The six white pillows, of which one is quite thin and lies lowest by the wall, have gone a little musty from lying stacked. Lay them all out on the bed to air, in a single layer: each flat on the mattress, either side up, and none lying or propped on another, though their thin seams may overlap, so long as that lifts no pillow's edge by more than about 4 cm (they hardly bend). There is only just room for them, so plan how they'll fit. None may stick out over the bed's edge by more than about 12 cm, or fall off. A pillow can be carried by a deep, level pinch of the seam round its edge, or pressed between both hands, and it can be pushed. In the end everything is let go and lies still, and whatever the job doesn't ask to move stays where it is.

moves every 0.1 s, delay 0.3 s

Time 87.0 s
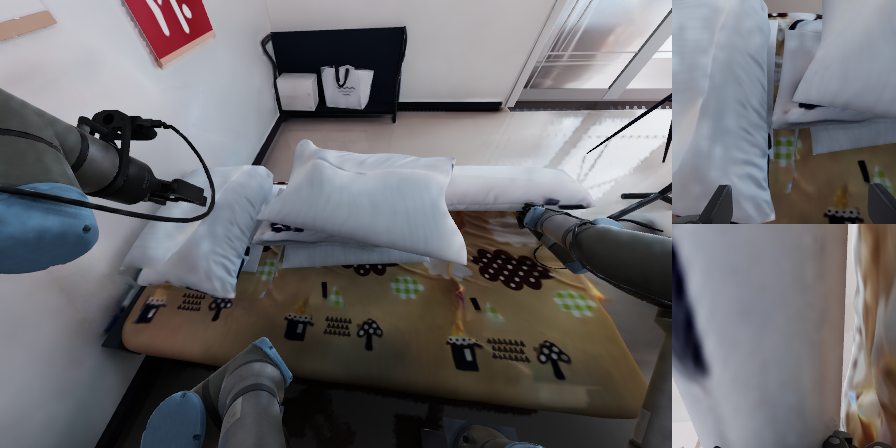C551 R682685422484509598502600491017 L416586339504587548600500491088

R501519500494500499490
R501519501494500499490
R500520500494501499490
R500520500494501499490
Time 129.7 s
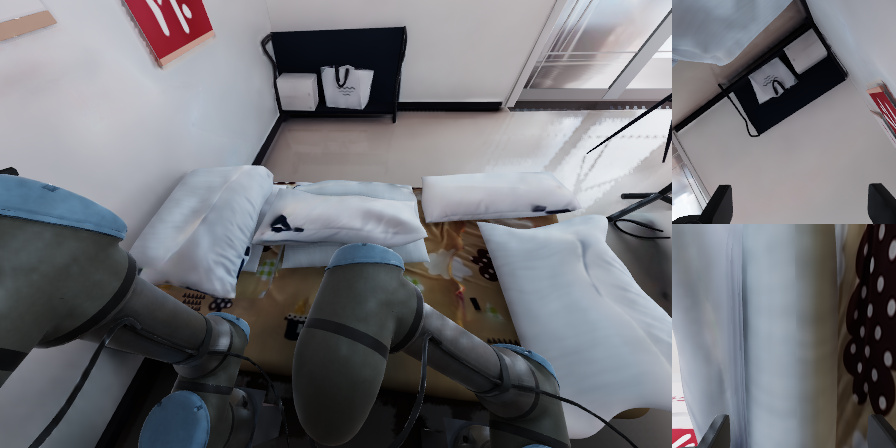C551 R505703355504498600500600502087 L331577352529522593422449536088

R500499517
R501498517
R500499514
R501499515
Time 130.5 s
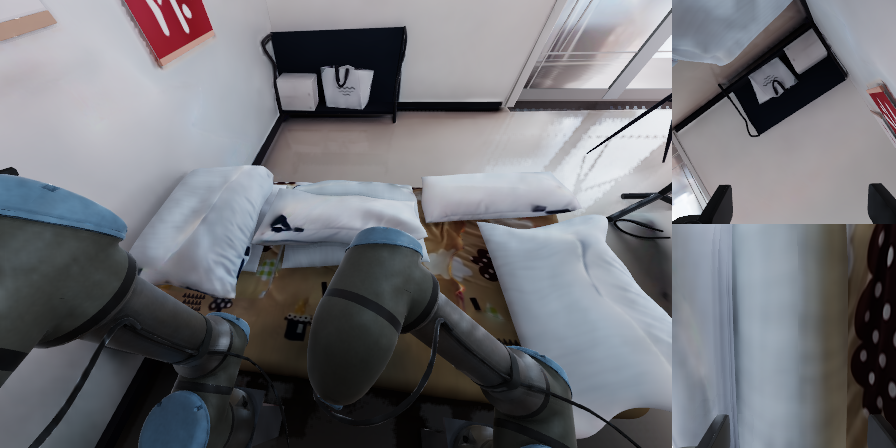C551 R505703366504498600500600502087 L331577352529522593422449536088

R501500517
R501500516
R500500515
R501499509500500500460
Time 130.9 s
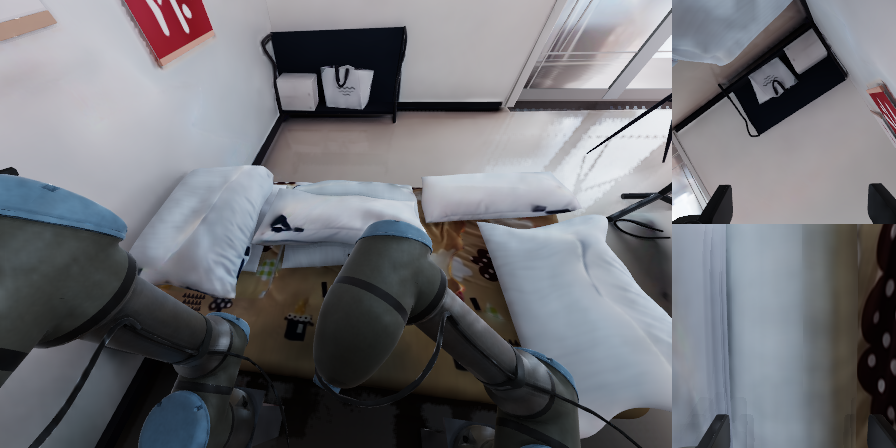C551 R506703372504498600500600502087 L331577352529522593422449536088

R501500504500500500460
R501500500500500500460
R500500501500500500460
R500500500500500500460
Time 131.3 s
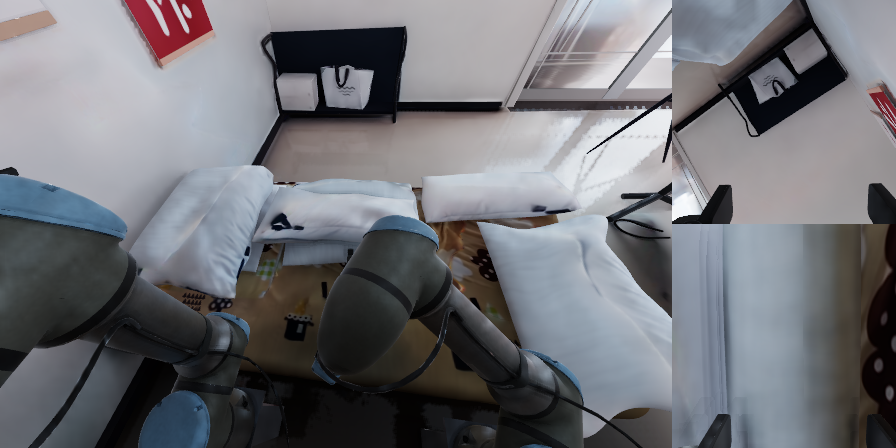C551 R506703376504498600500600501077 L331577352529522593422449536088

R500500500500500500460
R500499500500500500471
R500499500500500500472
R500499500500500500473
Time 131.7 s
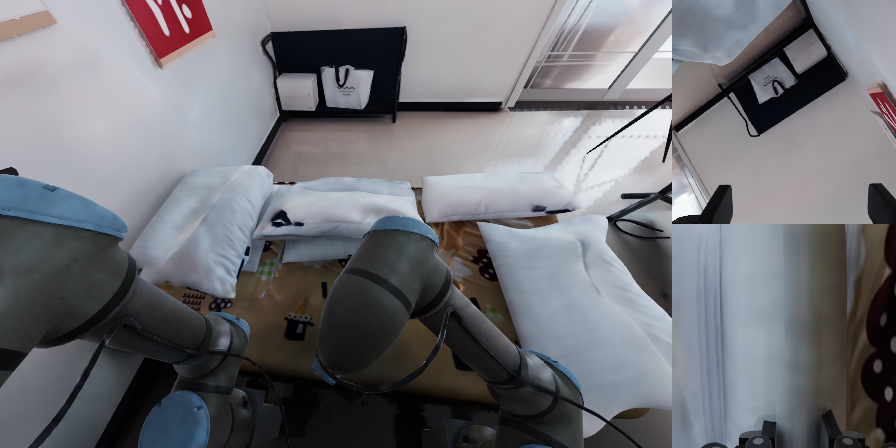C551 R506703376504499600500600501028 L331577352529522593422449536088

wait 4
R501500506
R502499512
R503499517
R503500517
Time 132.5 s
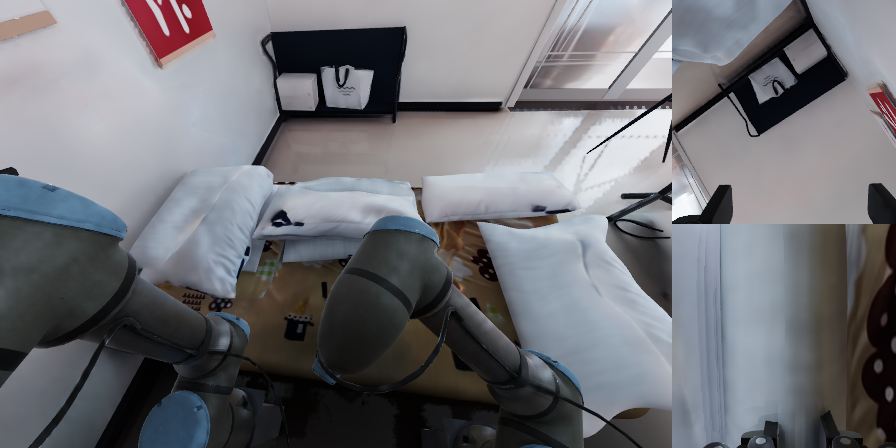C551 R506703376504499600500600501027 L331577352529522593422449536088

R503500517
R502501512
R502501511
R502501512
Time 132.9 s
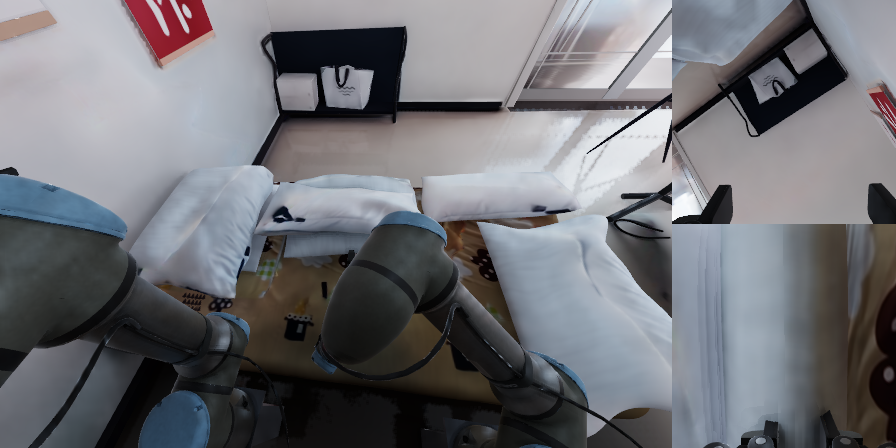C551 R507702382504498600500600502027 L331577352529522593422449536088

R503501516
R503501516
R503501516
R502501512
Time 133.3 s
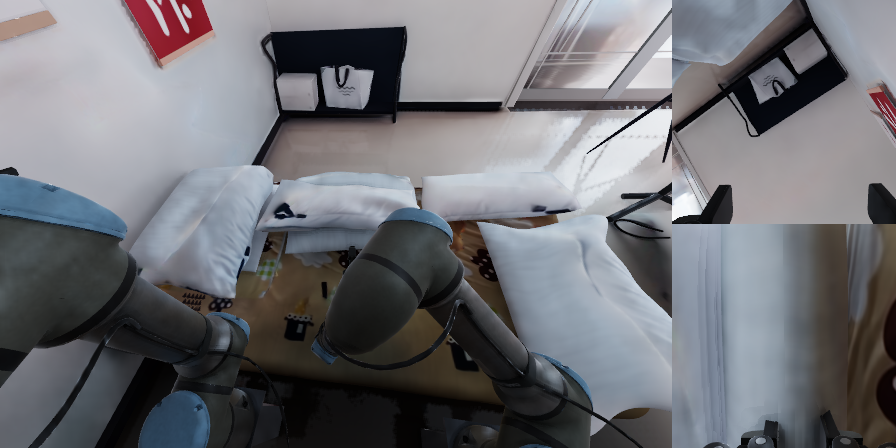C551 R508702387504498600500600502027 L331577352529522593422449536088

R502501512
R502501513
R503501516
R503501516
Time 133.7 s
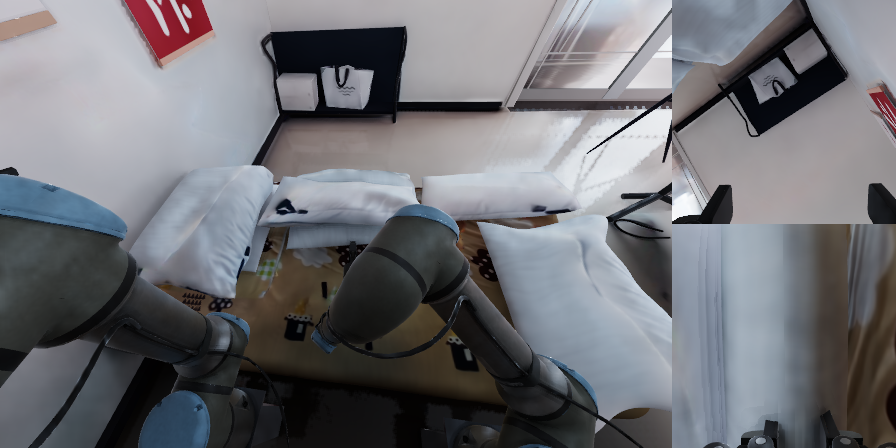C551 R509701392504498600500600502027 L331577352529522593422449536088

R503501516
R502501512
R501501506500500500540
R501501501500500500540
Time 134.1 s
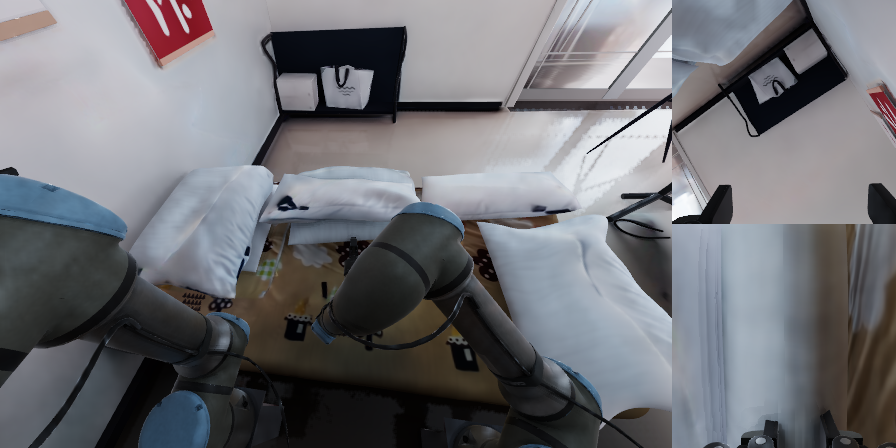C551 R510701398504498600500600502027 L331577352529522593422449536088

R501501500500500500540
R501502500500500500540
R500502500500500500537
R500502500500500500524
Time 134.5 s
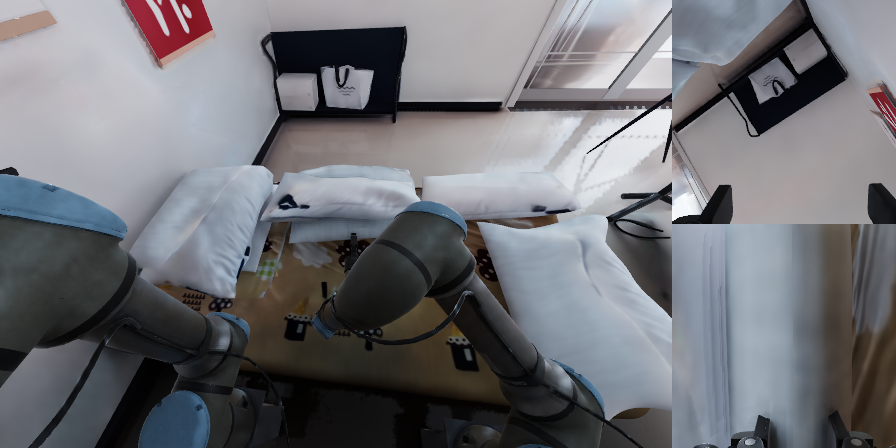C551 R510701400504498600500600502043 L331577352529522593422449536088

R500502500500500500511
hold
hold
hold
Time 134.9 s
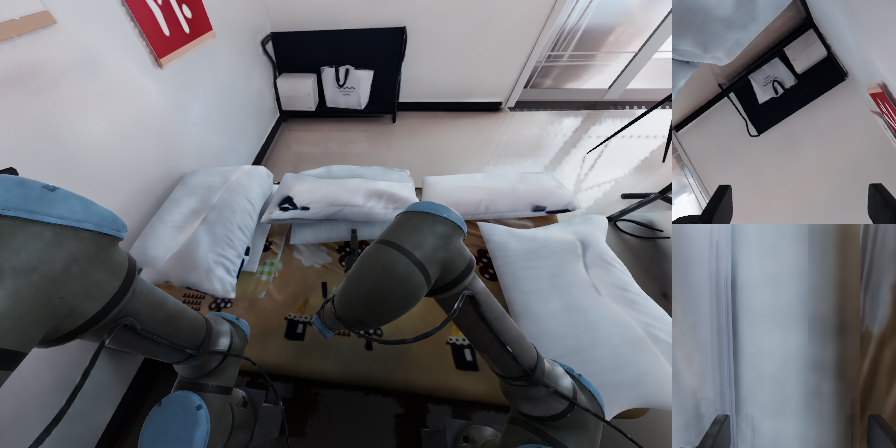C551 R510701400504498600500600502087 L331577352529522593422449536088

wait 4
R500499494
R500499488
R500499483
R499497483
R498497483
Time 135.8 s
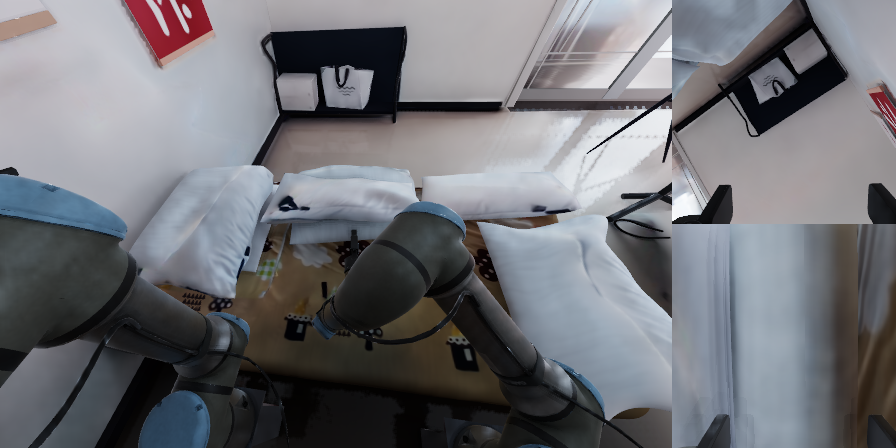C551 R510702399504498600500600502087 L331577352529522593422449536088

R498497484
R499498486
R499497489
R499493491
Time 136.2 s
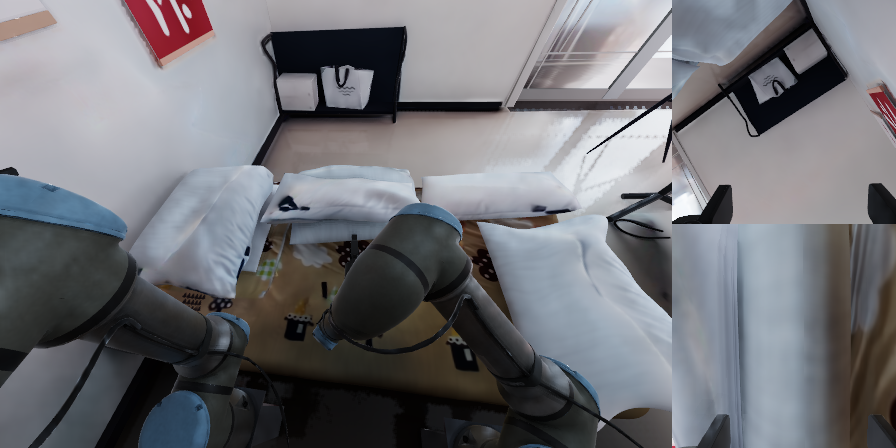C551 R510701392504498600500600502087 L331577352529522593422449536088

R499488491
R499484491
R499484491
R499484491
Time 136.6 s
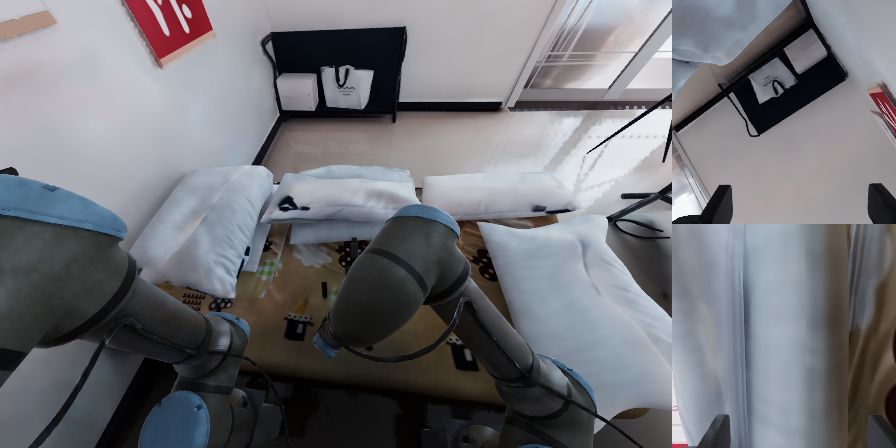C551 R510700389504498600500600502087 L331577352529522593422449536088

R499485491
R499488493
R499493496
R500497499
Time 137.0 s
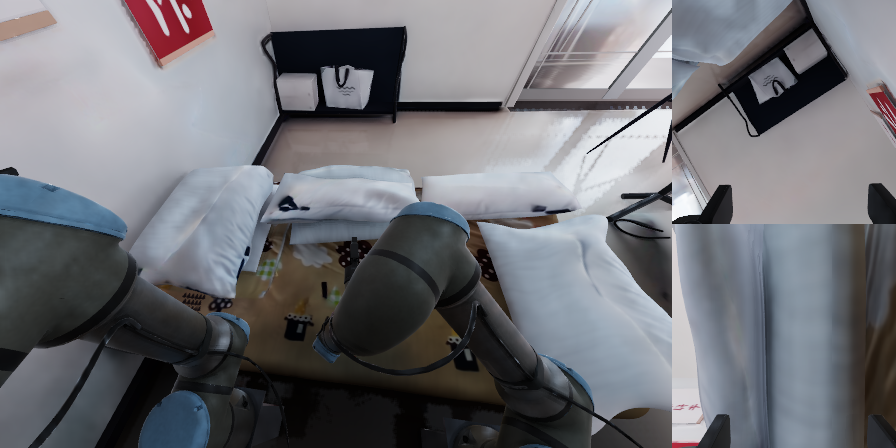C551 R510695385504498600500600502087 L331577352529522593422449536088

hold
hold
R484495490499493499500
R449488467498479497500
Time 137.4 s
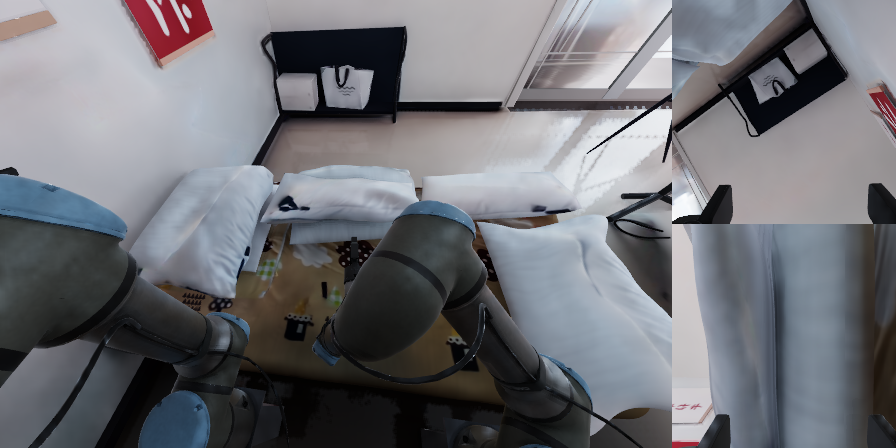C551 R509693384504498600500600502087 L331577352529522593422449536088

R421484441497466495500
R428487441497469496500
R463494465498483498500
R490498490499495500500
hold
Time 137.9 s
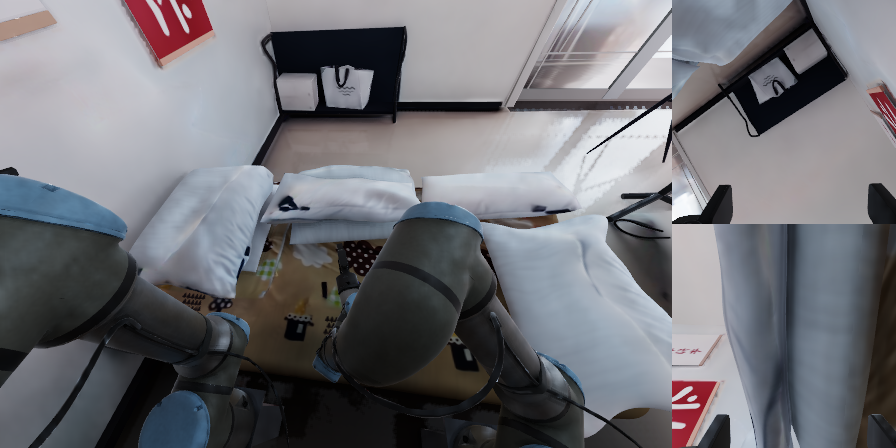C551 R488689368472502596505600499087 L331577352529522593422449536088

hold
hold
hold
R496500501
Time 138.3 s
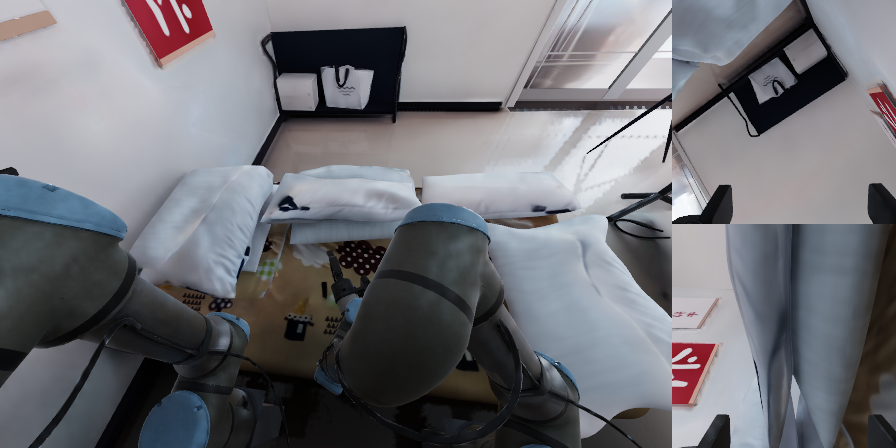C551 R485688366468503595505600499087 L331577352529522593422449536088

R483500505500496500500
R465501510500492500500
R448502514500487500500
R436502516500484501500
R427500517500481501500
R423499518500479502500
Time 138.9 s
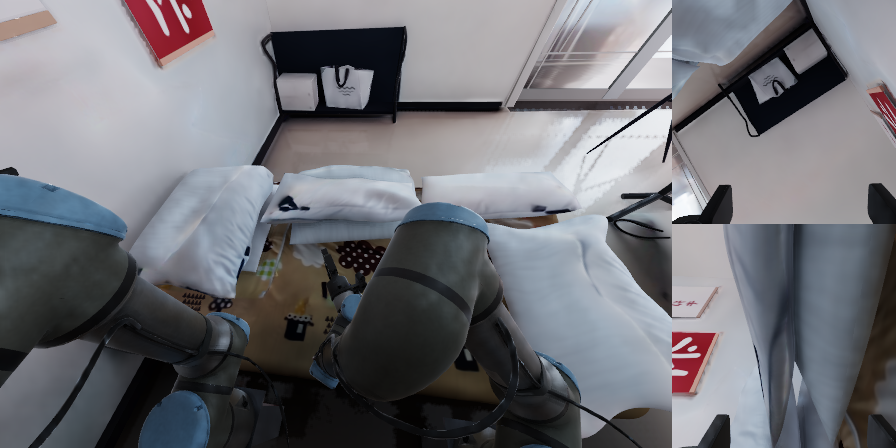C551 R477688368462503592505600499087 L331577352529522593422449536088

R423497517499477501500
R427496515499477501500
R432494512499477501500
R440493510499478501500
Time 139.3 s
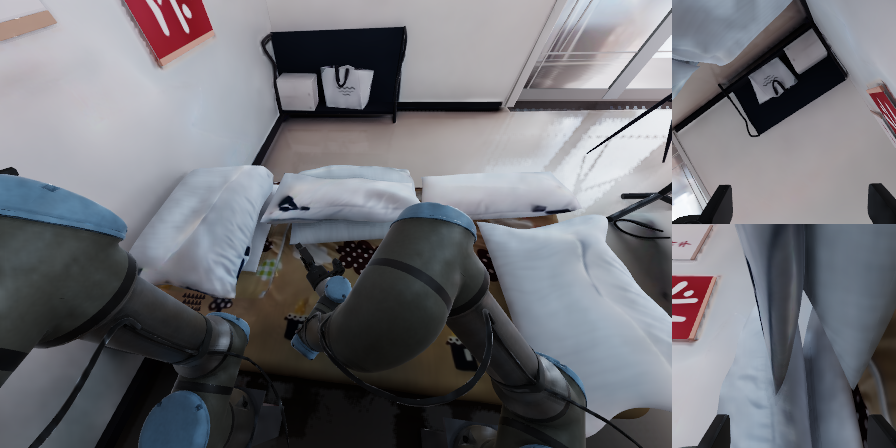C551 R447687375438502578503600500087 L331577352529522593422449536088

R449492507499479501500
R460492505499481500500
R470493503500484501500
R479495502500488500500
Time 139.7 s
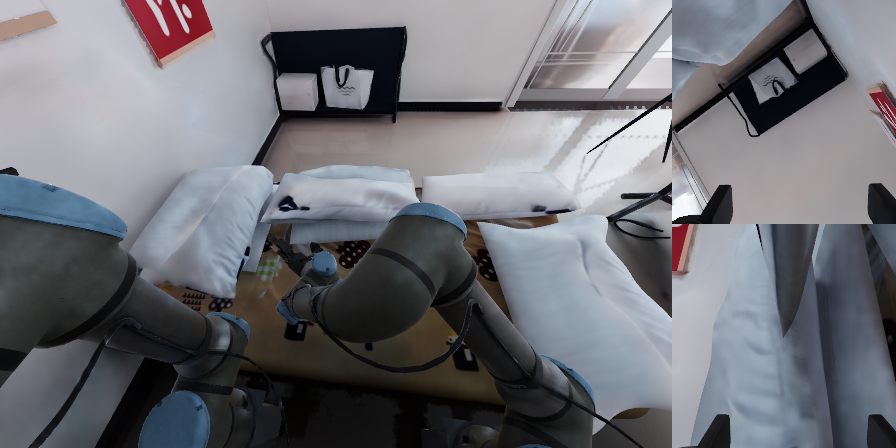C551 R427685379420502560502600500087 L331577352529522593422449536088

R488498500500493500500
R495500500
hold
hold
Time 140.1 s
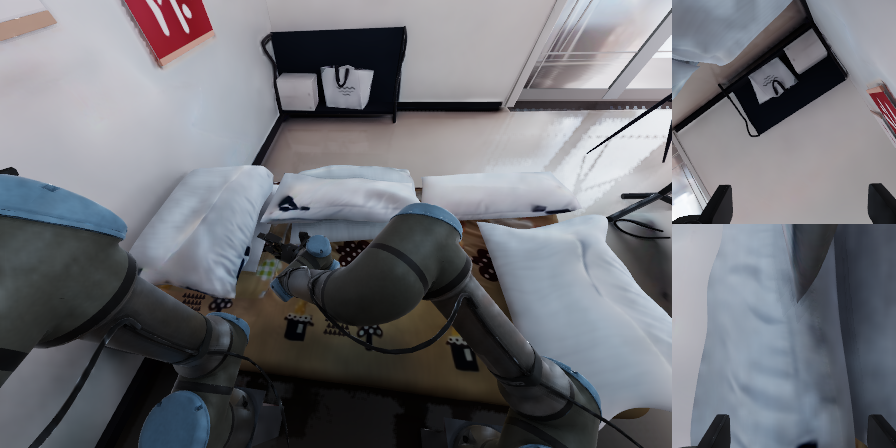C551 R415681380410501543501600500087 L331577352529522593422449536088

hold
hold
hold
hold
hold
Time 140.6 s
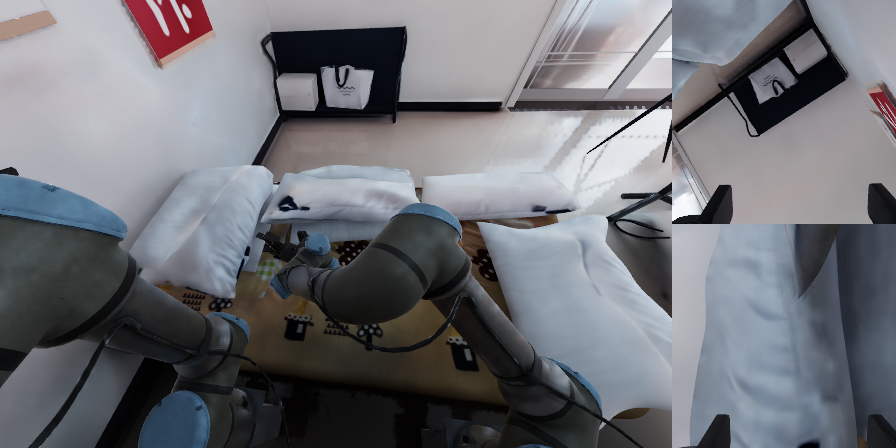C551 R415682380410501543501600499087 L331577352529522593422449536088

hold
R494499503
R489499505
R485498507
R484499505
R484498506
R484498506
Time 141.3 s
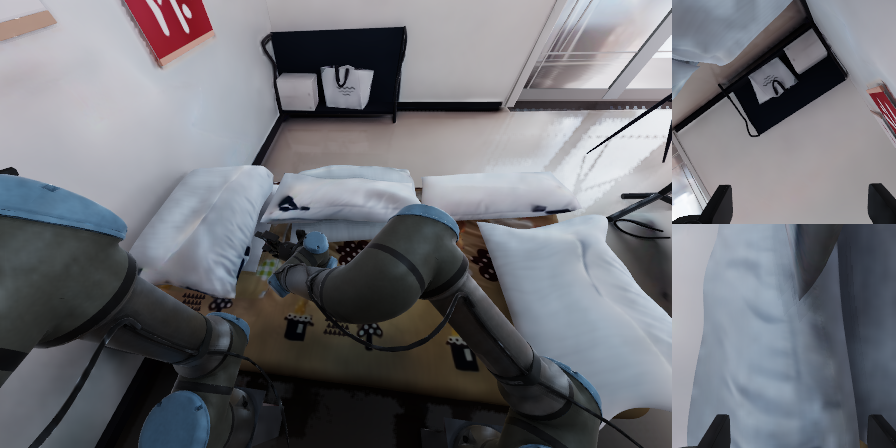C551 R413681382410502543501600499087 L331577352529522593422449536088

R485498506
R486499505
R486499505
R485500506
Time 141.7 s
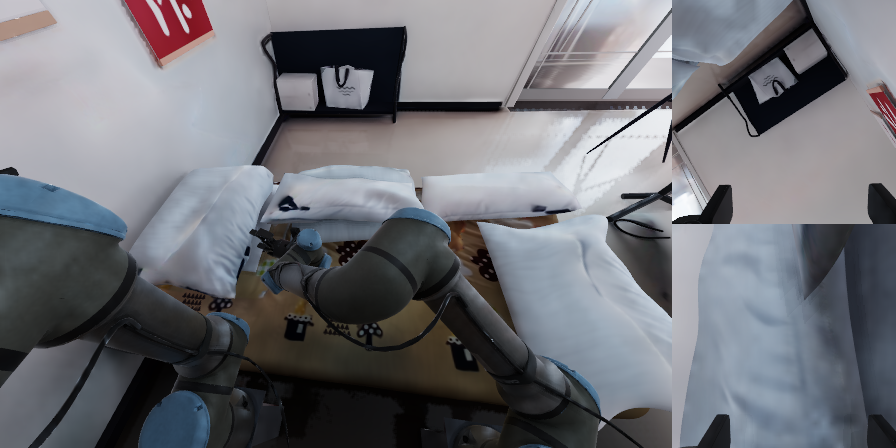C551 R407681384410502543501600499087 L331577352529522593422449536088

R484500506
R484500506
R484500505
R484500506
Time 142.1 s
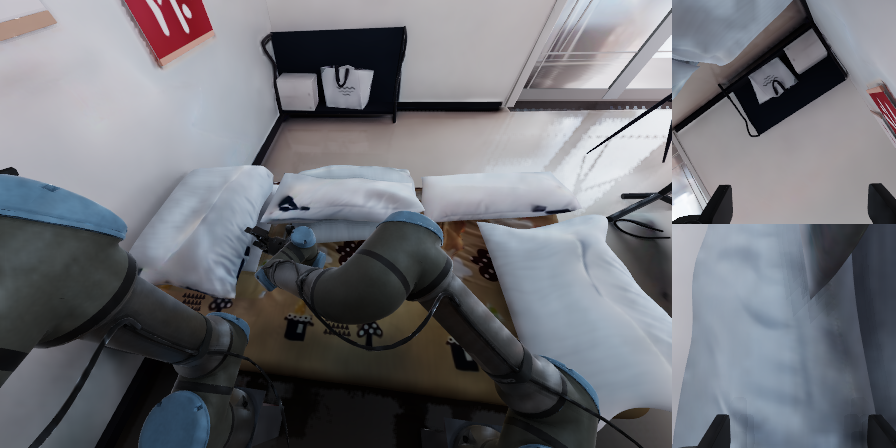C551 R403680387410502543501600499087 L331577352529522593422449536088

R484501506
R486500505
R492500502500500500460
R497500500500500500460
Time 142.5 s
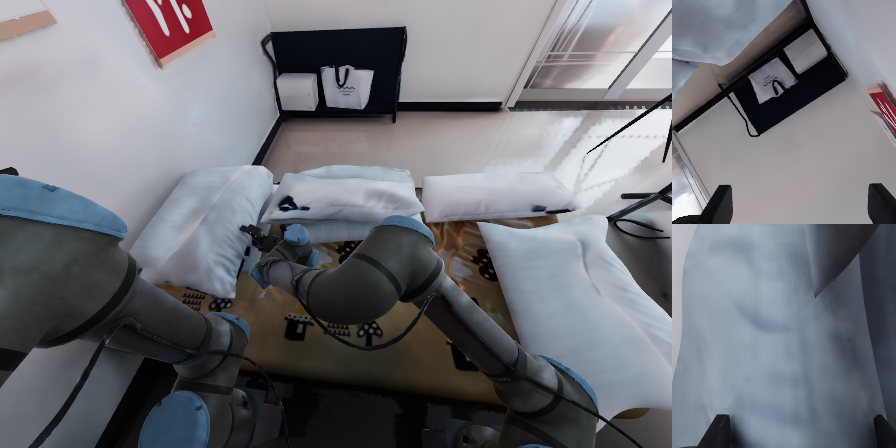C551 R397680389410502543501600499087 L331577352529522593422449536088

R499500499500500500460
R499500499500500500460
R499500499500500500460
R499500500500500500460
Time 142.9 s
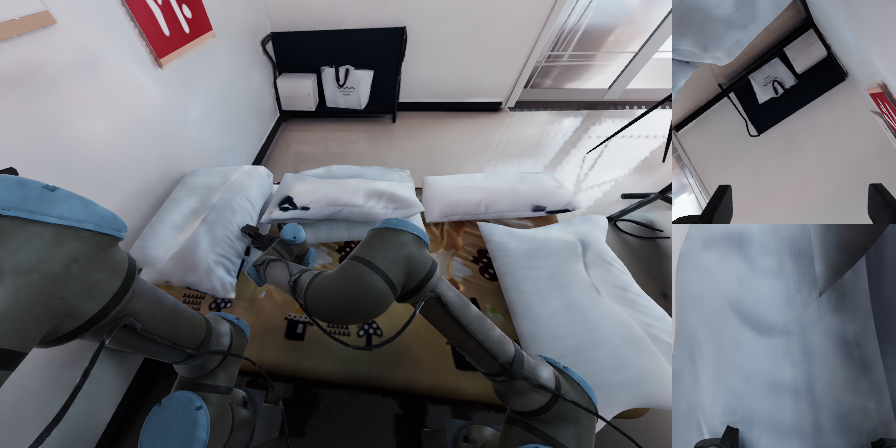C551 R394680390410502543501600499060 L331577352529522593422449536088

R500500500500500500468
R500500500500500500476
R500499500500500500477
R500499500500500500478
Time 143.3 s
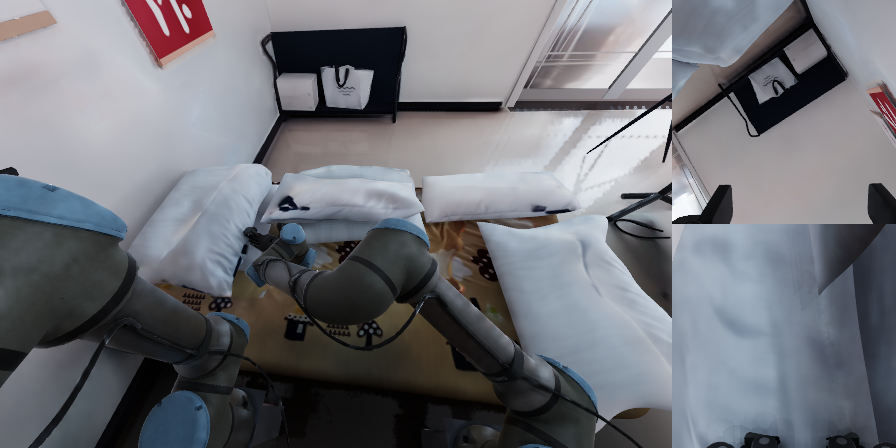C551 R394681390410502543502600499023 L331577352529522593422449536088

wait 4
R500493500
R501487499
R502482499
R502482499
R501487500
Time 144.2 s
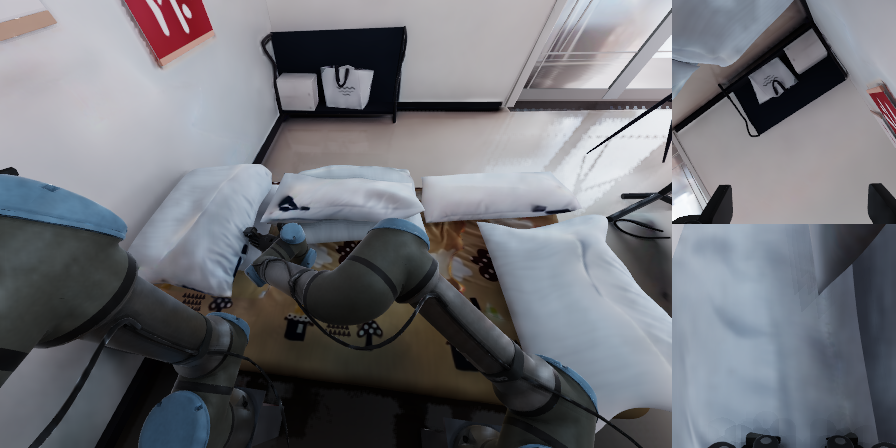C551 R394680390410502543502600499022 L331577352529522593422449536088

R501487500
R501486500
R501482500501500501490
R501482500
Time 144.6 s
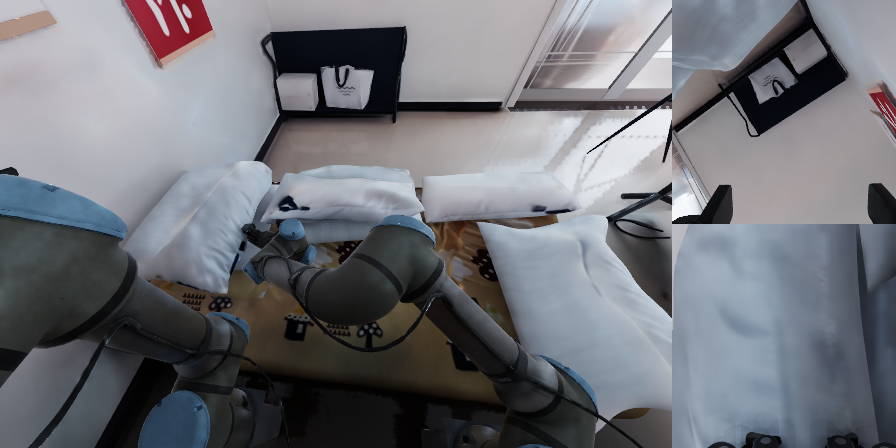C551 R395675390410502543502600499022 L331577352529522593422449536088

R501482500
R501481500500500502490
R501482500
R501487500
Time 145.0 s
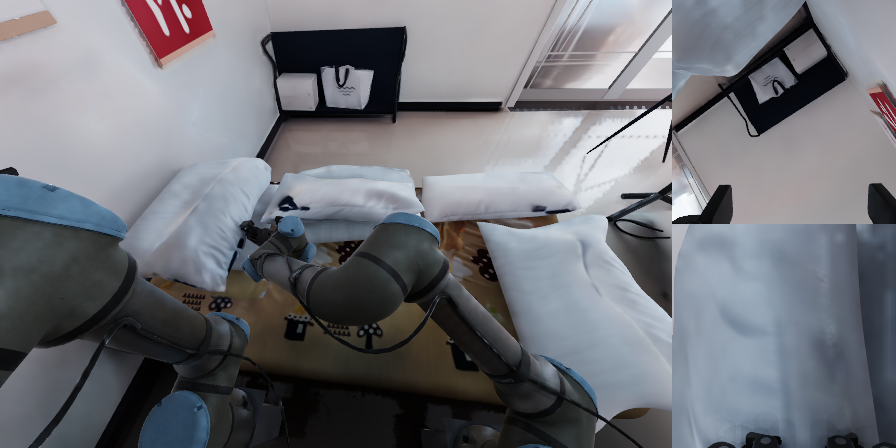C551 R395669389410501543501600500022 L331577352529522593422449536088

R500493501
hold
hold
hold
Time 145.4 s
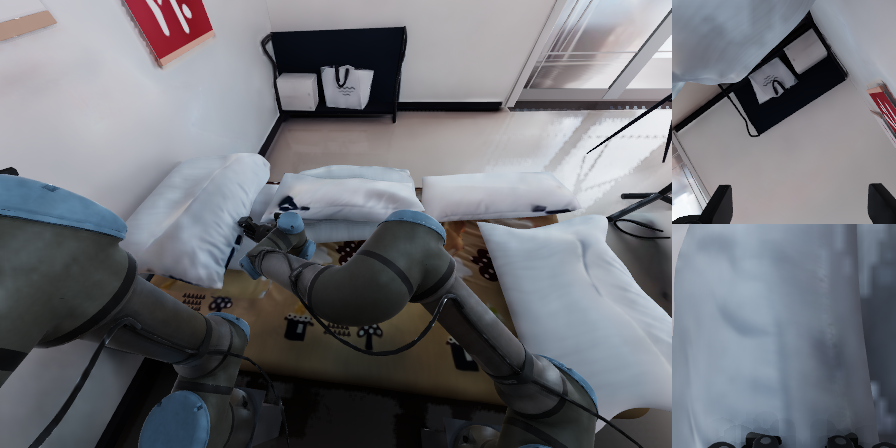C551 R395664389410500543500600500022 L331577352529522593422449536088

hold
R503495500
R510484497500503500490
R522468493500505499490
R535452488500509498490
R548443481500510498490
R562439475499512498490
R575439469499513498490
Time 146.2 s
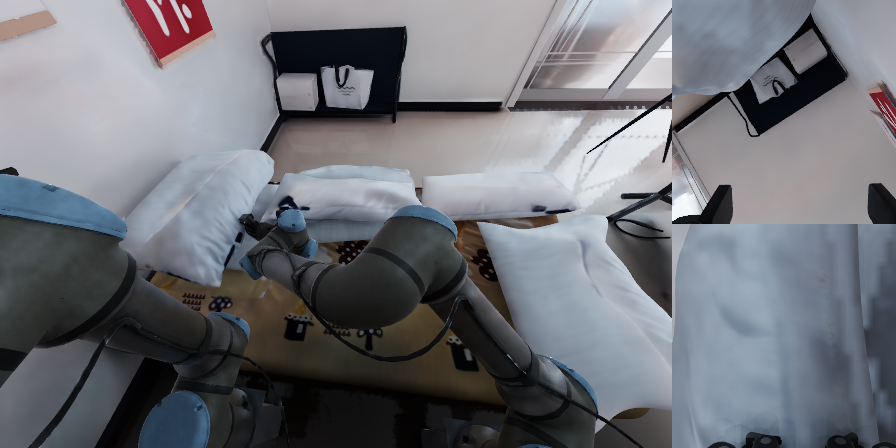C551 R402655387412501548501600499022 L331577352529522593422449536088

R586444464499514497490
R594453460500514497490
R597463459500513496490
R596473459500513497490
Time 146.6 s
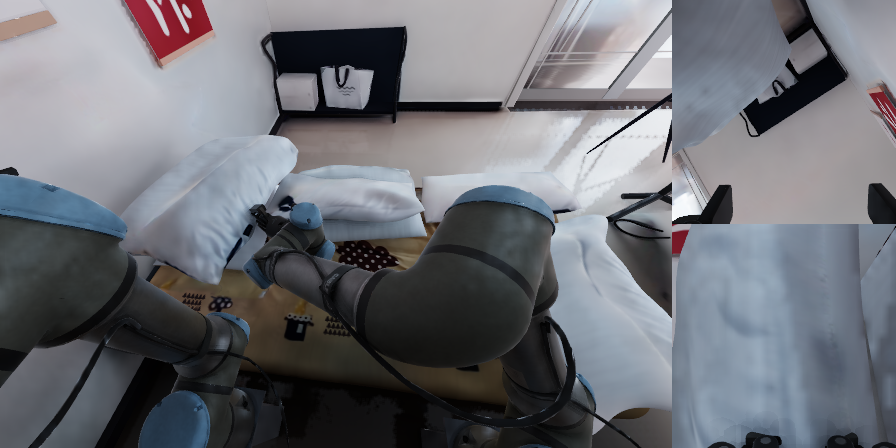C551 R428633377421504561504600498022 L331577352529522593422449536088

R589483462499512497490
R578491467500510498490
R560497475500507498490
R538500484500504498490
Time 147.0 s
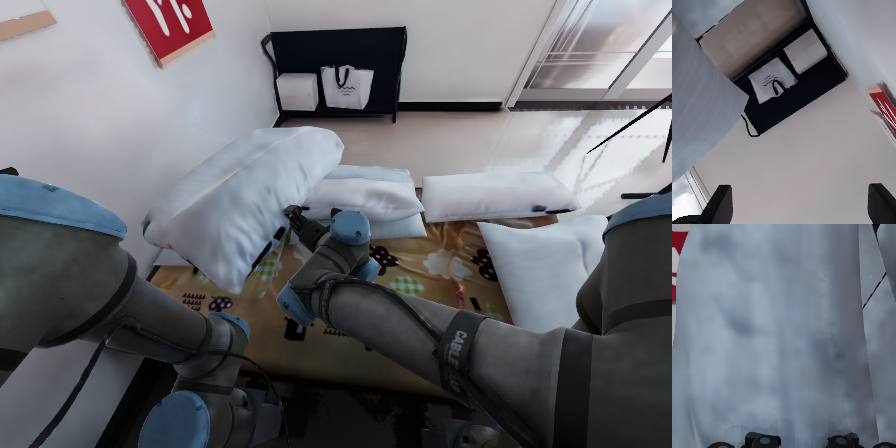C551 R459623364431507572507600497023 L331577352529522593422449536088

R516500492
R503500497
hold
hold
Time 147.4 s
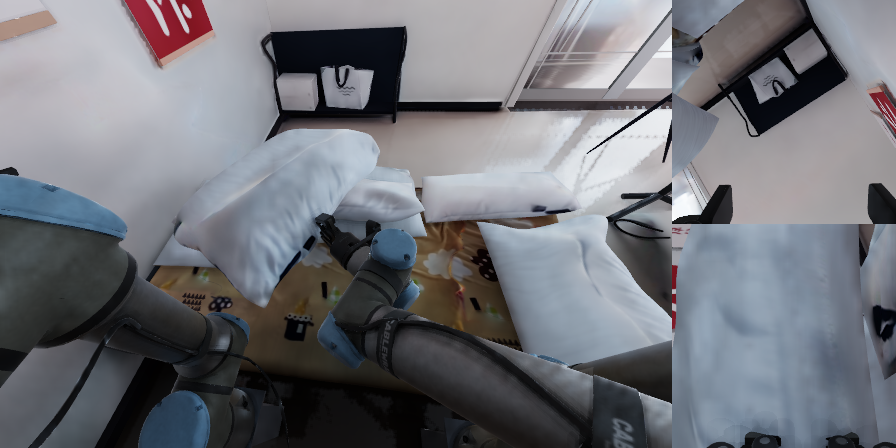C551 R479621355438509578509600496023 L331577352529522593422449536088

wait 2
R500502499500502500490
R501503498501504500490
R501504496501506500490
R502503494501507500490
R502504492501508499490
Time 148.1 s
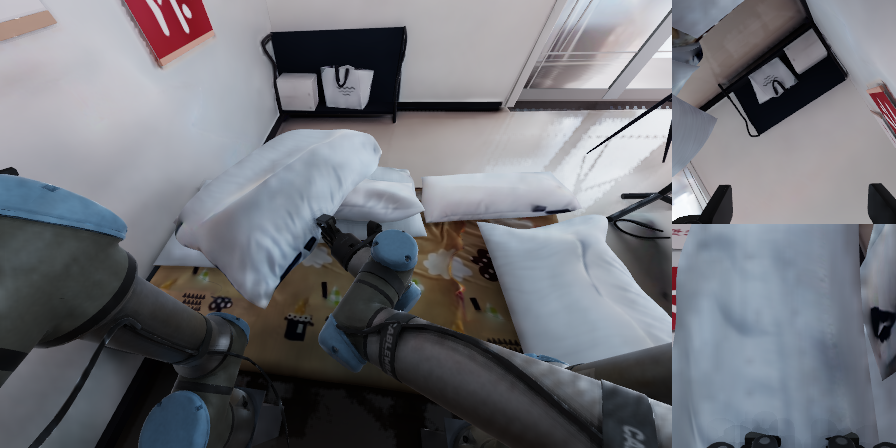C551 R479621355440509579509599496023 L331577352529522593422449536088

R505504491502510499490
R507505488502511499490
R509505486502513499490
R512506483502513499490
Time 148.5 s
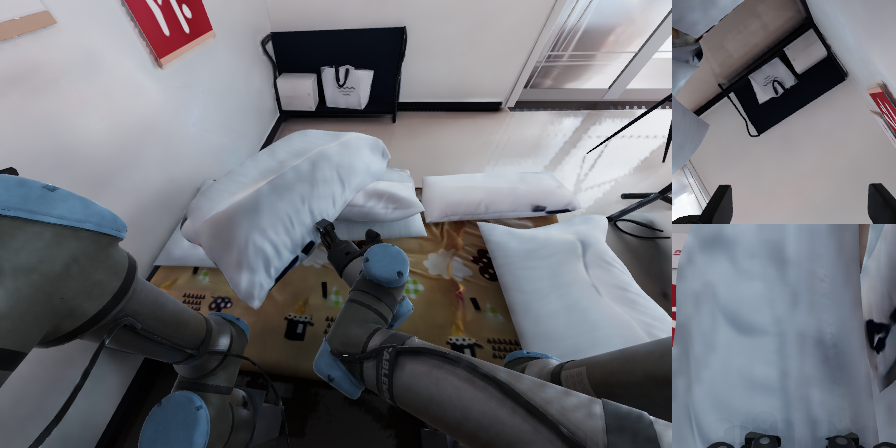C551 R480623352448508585510599496023 L331577352529522593422449536088

R515507480502514499490
R519507477502515499490
R521506475502516499490
R525506473502516499490
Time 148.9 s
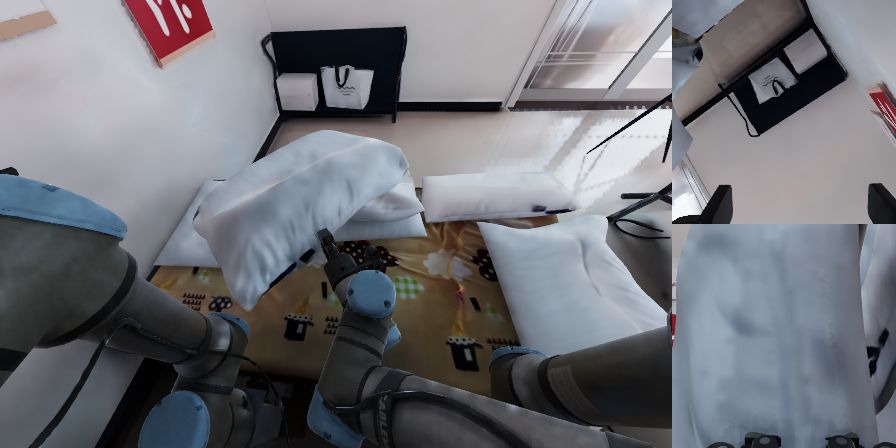C551 R484625346463506593511599497023 L331577352529522593422449536088

R528507470502516499490
R531507468502516499490
R532507467502516500490
R534506467501515500490
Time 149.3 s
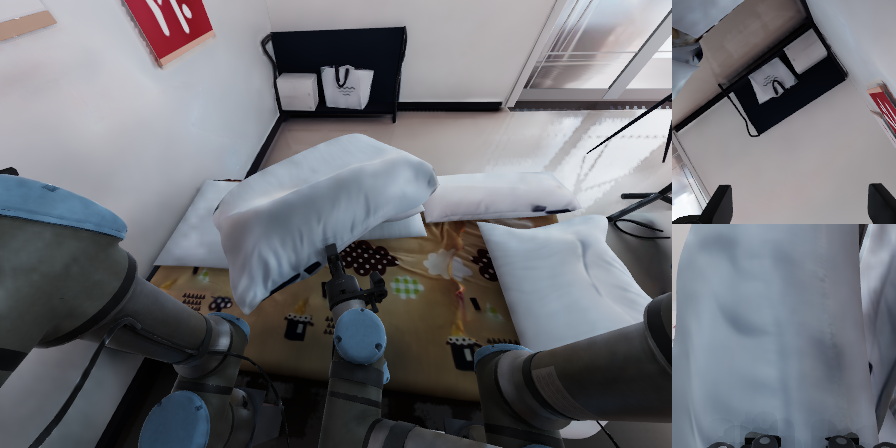C551 R491627338480505598511599498023 L331577352529522593422449536088

R534507467501515499490
R535506467501514499490
R534506468501513499490
R533506470501512500490
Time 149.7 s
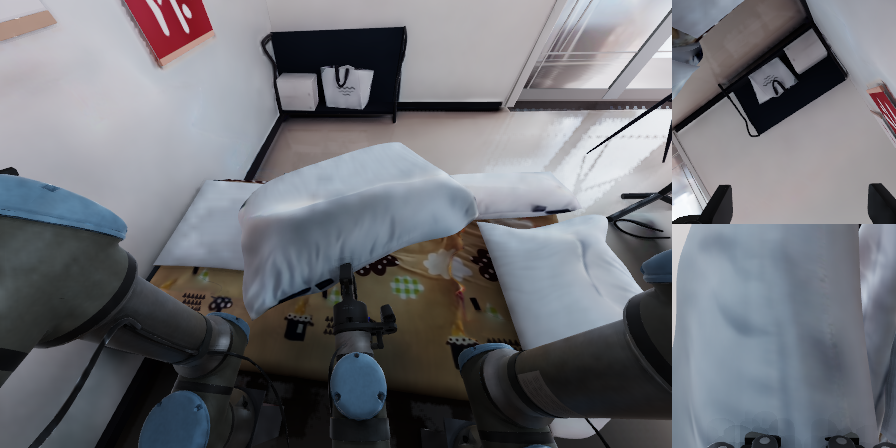C551 R503629326500502600511599498023 L331577352529522593422449536088

R530505472501511499490
R527505475501510499490
R523504478501508499490
R519503483500507500490
